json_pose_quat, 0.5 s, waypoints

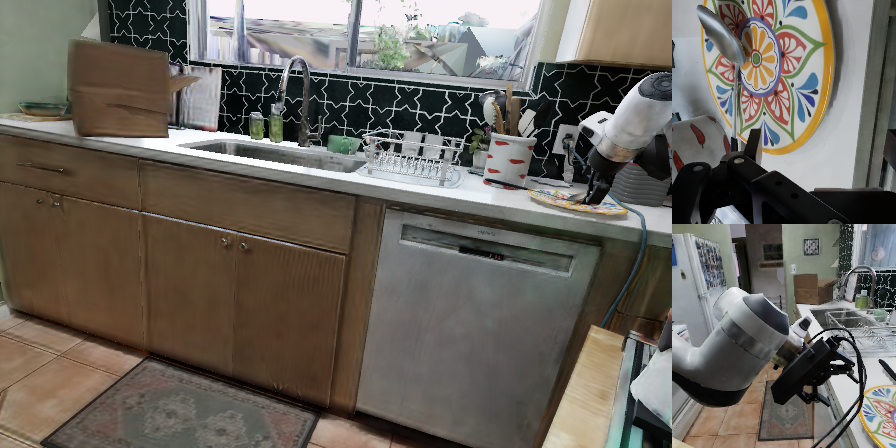R 259 -438 82, 27 -66 -70, -27 65 -71, 89. Camera 124 737 256, 60 -74 -32, -75 -65 10
{"arm": {"position": [0.259, -0.438, 0.082], "rotation": [0.072, -0.179, 0.905, -0.379], "gripper": 0.089}}

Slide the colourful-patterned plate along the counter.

{"arm": {"position": [0.262, -0.494, 0.063], "rotation": [0.075, -0.178, 0.905, -0.380], "gripper": 0.024}}
